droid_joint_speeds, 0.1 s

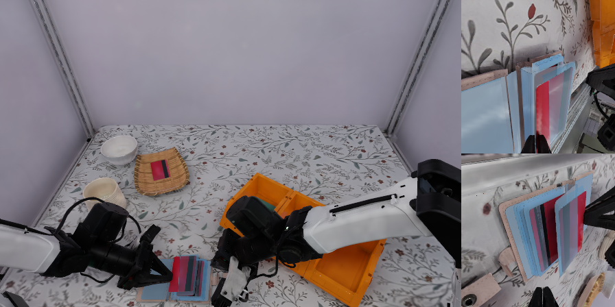R joints 65 111 62 1 -10 -100, 175 50 51, 13 68 -73, 13 71 69, 0. L joints -35 79 17 11 41 -53, 149 160 36, 1 -80 -60, 4 -60 80, 2. Camera -165 -3 668, 76 3 -65, 3 -100 -2

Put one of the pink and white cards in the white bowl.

[0.00, 0.00, 0.00, 0.00, 0.00, 0.00, 1.00, -0.04, 0.00, 0.01, 0.02, -0.03, 0.00, 1.00]
